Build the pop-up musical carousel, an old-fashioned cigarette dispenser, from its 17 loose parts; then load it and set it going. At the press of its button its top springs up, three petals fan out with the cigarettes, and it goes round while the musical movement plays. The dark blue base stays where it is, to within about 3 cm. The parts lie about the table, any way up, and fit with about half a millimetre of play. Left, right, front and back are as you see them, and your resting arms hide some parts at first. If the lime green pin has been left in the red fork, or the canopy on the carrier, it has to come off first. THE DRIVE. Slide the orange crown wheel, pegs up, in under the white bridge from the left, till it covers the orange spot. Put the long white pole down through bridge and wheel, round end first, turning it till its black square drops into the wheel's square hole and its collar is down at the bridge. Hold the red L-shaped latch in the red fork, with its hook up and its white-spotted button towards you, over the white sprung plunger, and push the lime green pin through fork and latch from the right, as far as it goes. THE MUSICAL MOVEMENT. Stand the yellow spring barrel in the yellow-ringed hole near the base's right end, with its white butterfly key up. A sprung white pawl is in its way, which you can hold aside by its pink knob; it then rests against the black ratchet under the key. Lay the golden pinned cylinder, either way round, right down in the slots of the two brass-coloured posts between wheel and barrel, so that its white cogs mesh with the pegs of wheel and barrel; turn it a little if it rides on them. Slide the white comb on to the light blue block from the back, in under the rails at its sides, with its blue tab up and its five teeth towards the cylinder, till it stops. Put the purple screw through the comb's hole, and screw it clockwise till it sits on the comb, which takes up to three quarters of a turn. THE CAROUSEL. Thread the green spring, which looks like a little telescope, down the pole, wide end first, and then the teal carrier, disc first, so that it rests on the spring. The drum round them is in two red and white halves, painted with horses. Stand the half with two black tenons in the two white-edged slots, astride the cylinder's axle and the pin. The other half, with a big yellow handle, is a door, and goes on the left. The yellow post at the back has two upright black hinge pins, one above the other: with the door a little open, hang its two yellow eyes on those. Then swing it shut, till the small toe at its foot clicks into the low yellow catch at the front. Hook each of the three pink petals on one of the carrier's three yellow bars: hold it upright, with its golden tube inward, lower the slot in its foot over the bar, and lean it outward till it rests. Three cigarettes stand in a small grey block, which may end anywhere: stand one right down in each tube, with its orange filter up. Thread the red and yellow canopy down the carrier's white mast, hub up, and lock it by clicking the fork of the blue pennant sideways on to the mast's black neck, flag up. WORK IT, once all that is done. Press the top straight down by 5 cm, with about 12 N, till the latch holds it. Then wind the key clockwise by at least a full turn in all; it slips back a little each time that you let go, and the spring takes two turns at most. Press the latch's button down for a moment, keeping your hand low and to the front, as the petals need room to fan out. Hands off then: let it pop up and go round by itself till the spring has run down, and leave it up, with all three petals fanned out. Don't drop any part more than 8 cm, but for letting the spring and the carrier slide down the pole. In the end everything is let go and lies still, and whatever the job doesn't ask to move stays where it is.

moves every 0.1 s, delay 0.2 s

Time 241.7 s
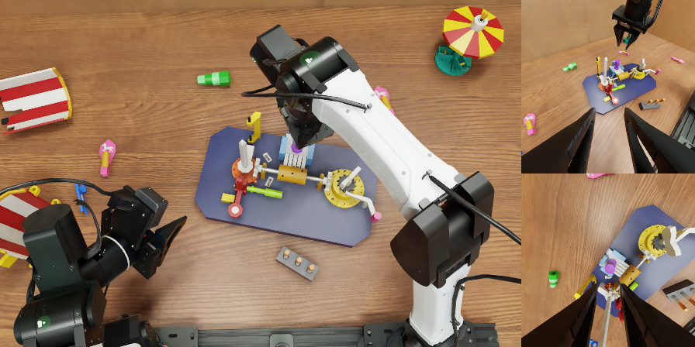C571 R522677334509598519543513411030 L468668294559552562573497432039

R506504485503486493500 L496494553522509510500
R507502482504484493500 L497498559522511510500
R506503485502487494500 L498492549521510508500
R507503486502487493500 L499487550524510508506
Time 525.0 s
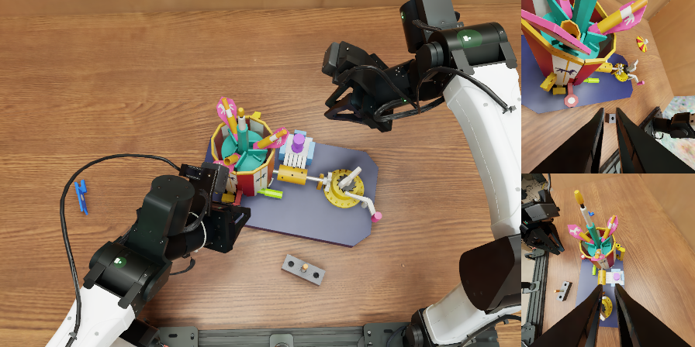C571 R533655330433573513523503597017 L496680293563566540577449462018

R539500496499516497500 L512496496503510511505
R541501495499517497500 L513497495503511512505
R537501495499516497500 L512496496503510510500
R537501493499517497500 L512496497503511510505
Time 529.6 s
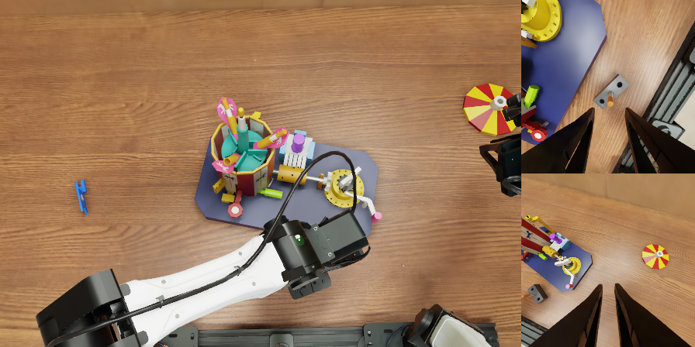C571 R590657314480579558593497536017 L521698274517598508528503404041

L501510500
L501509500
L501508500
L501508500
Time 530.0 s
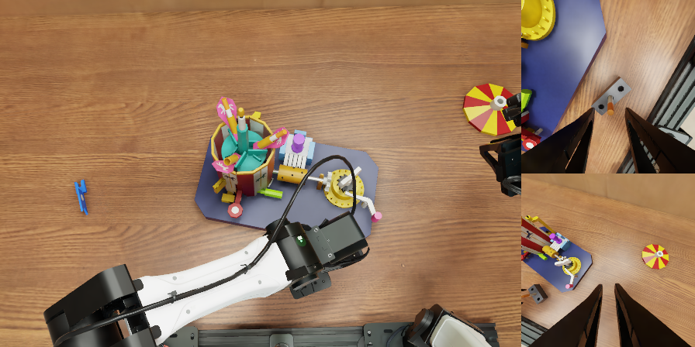C571 R590657314480579558593497536017 L522702274516598508528503404041

L501508499
L500507499498500499500
L500505499
L500502499
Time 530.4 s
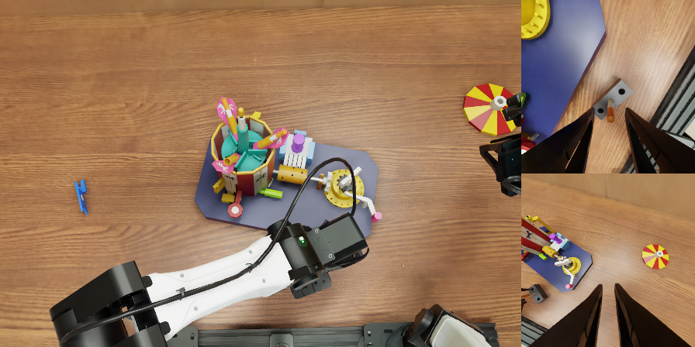C571 R590657314480579558593497536017 L522704274517598508528503404041

hold
hold
L500501499499500500460
L500501499499500500460
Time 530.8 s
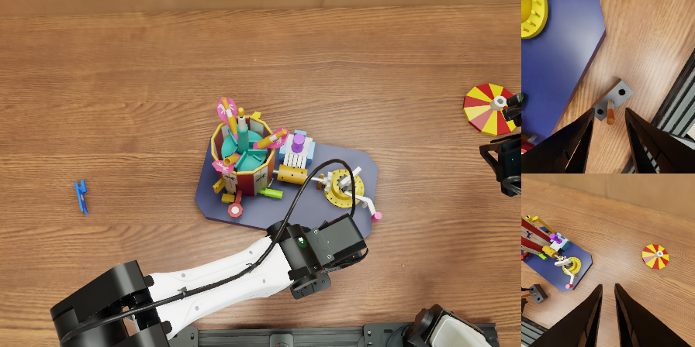C571 R590657314480579558593497536017 L522704274517598508528503404041

L500501499499500500483
L500500499499500500493
L500500499499500500493
L500501499499500500493
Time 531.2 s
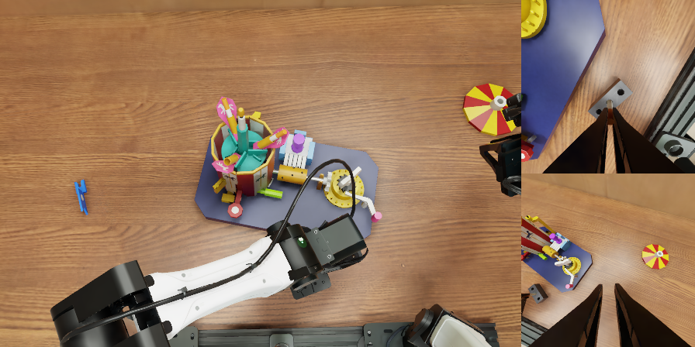C571 R590657314480579558593497536017 L522705274517598507528502404007

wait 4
L500496499
L500491499
L500486499
L502482500
L506477503
L509473505503500496493
L509475506503500495493
L509479506504499495493
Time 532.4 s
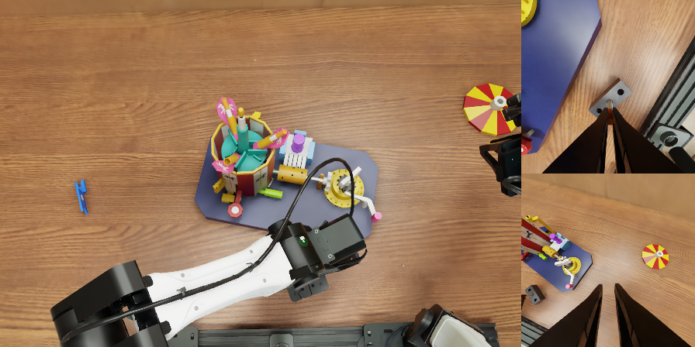C571 R590657314480579558593497536017 L520703273513599504527500404007

L509481506504499495493
L509481506504499495493
L509481507504499495493
L508481507504499495493
L506484506504500496493
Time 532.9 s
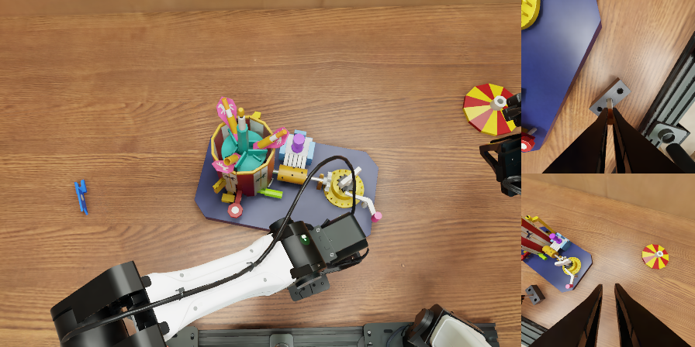C571 R590657314480579558593497536017 L520702273513599504527500404007

L504488504503500497493
L502494503
hold
hold
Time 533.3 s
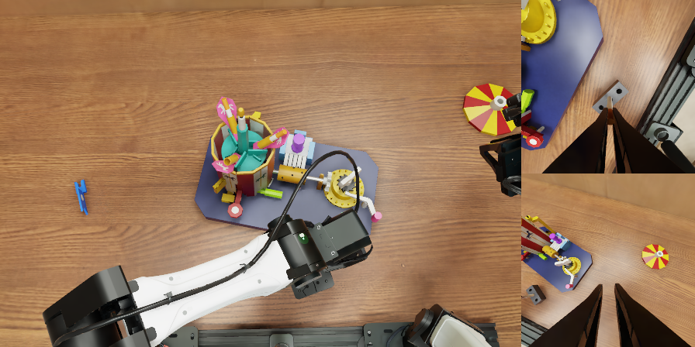C571 R590657314480579558593497536017 L522698274517598506527501404007

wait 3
R490502500500498501500 L499492501
R480504499501496503500 L500484501
R467506497503495506500 L499475507502497497493
R457507497504494509500 L497470513503495494493
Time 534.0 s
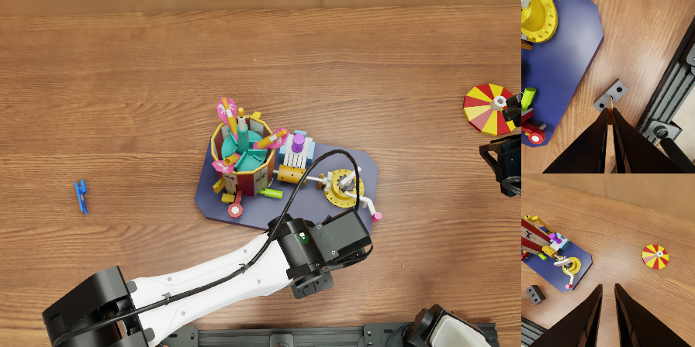C571 R589658314479578558593497538017 L521696273515599505528501404007

R461505497502495510500 L496474514503494495493
R460505496501495512500 L491476519504492494493
R457507497502495512500 L488477522504490493493
R451508495502494513500 L483474526505487492493
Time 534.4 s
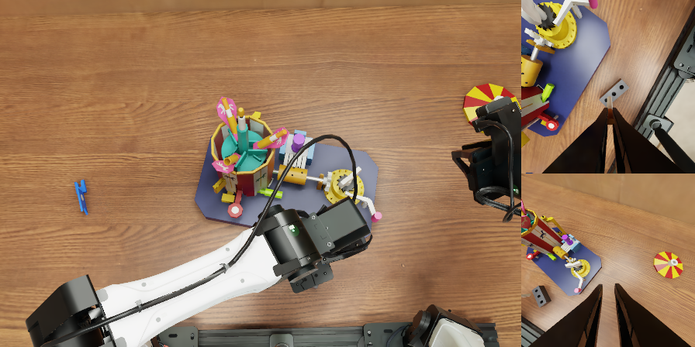C571 R578660313472574560590499544017 L521687277521597509532502405007

R465504495501496511500 L488482518504491494493
R466505495500497512500 L487484517504491494493
R461506496500496512500 L484484518503490494493
R452509493500494513500 L479479523504487492493
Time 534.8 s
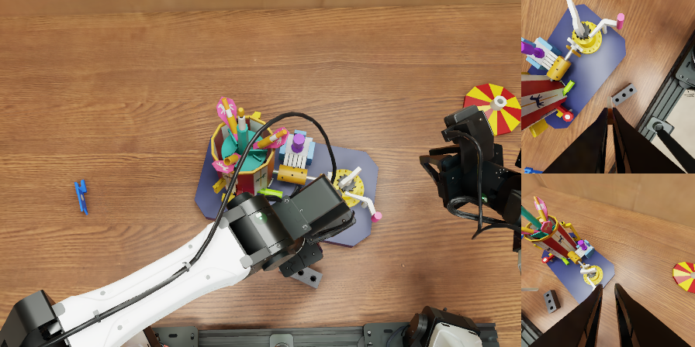C571 R566662313463569562587502549017 L517679283527595517541504409007

R466506494498496511500 L485486515503491494493
R467507493498497511500 L484488513503491495493
R462507495499496511500 L482488514504490494493
R455509492499495512500 L477484518505487493493
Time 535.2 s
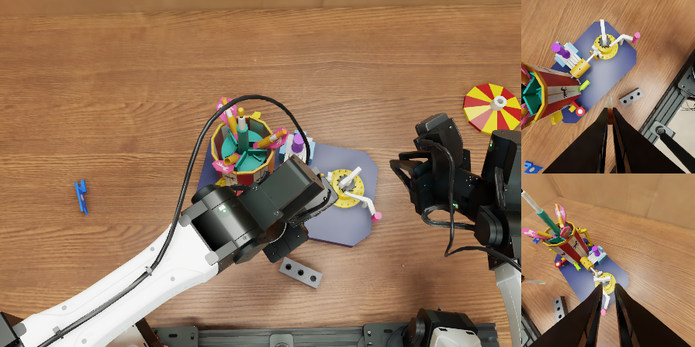C571 R555665312453562562583507556017 L512672289532591525551505414007

R456511492498496512500 L474483517505487493493
R458513493497497511500 L473486516505487494493
R459514493497497511500 L472488515505487494493
R474511495496500508500 L481497510502491496493
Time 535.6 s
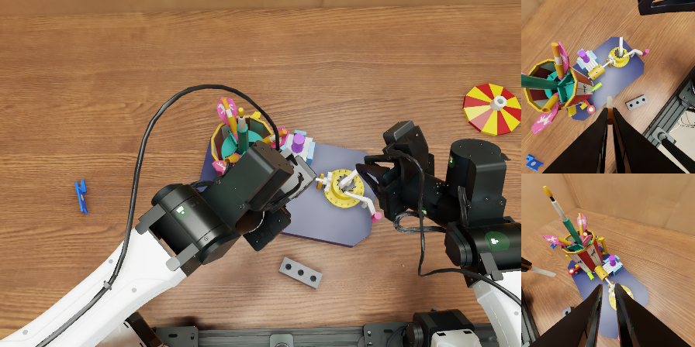C571 R539667311440553560575512565017 L505663295537585537562507422007

R474512495495500507500 L480498508502491497493
R468511497498499508500 L478498509503490496493
R460513496498496508500 L473493510504488495493
R460520495496497508500 L472491509505488494493
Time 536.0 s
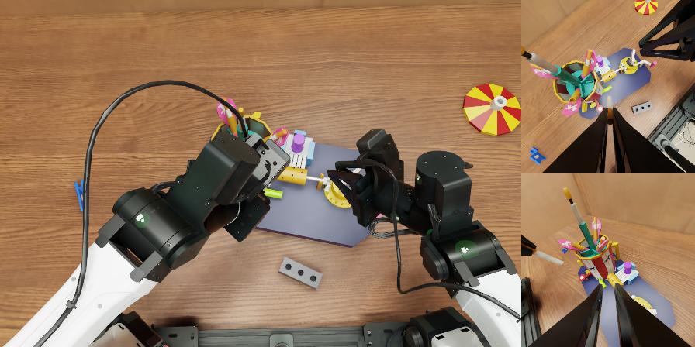C571 R528667310432543559570515570017 L498658299538580546570507429007

R460520495496497508500 L473494508505488495493
R464520495495498507500 L476498507503489496493
R475518497494500504500 L483504505501492498493
R488514499494502501500 L485506505501493498493
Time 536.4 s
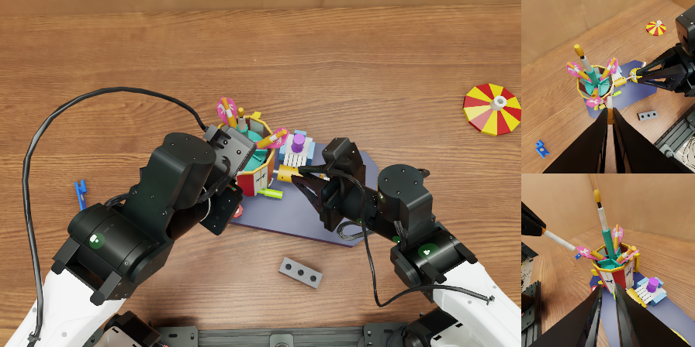C571 R513671308423534553561519577017 L489650301538572558579507439007

R496509501495503500500 L485506505501493498493
R499506501497502500500 L487511506501493498493
R498506501497502500500 L491517507500494498493
R498506500497501500500 L495525506498496500493
